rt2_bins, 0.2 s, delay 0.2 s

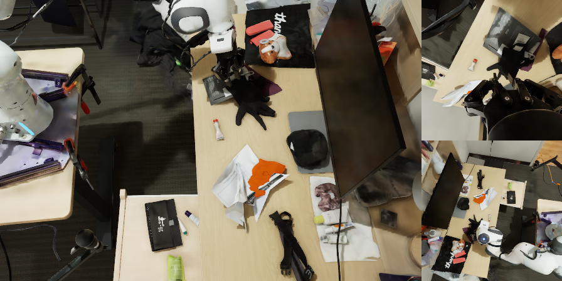R 689 59 143, 21 -27 -94, 78 63 -1, 38. Camera 524 -660 1140, 6 44 -90, 99 -10 1

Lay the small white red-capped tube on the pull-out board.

0 115 104 115 132 129 95 145
